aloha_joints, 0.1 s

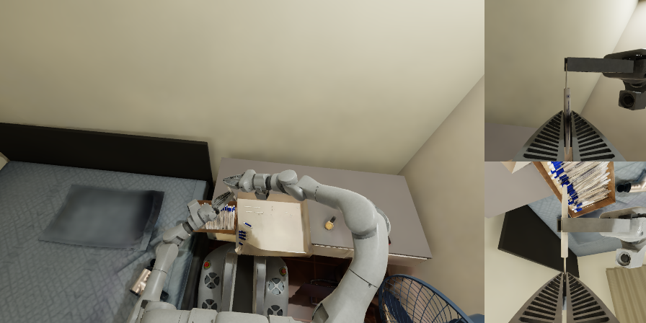R joints 42 -26 -147 -98 -64 -8 -22, 601 123 319, 29 81 -50, -92 37 7, 1. L joints 91 27 2 -96 -56 10 -45, 580 97 242, 66 -73 20, -71 -51 49, 9. Camera -45 3 1295, 62 4 -78, 9 -100 1
[1.583, 0.467, 0.038, -1.669, -0.970, 0.181, -0.782, 0.07, 0.728, -0.449, -2.569, -1.706, -1.124, -0.140, -0.388, 0.01]

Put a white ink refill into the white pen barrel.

[1.583, 0.467, 0.038, -1.669, -0.970, 0.181, -0.782, 0.03, 0.727, -0.453, -2.573, -1.713, -1.129, -0.146, -0.385, 0.00]
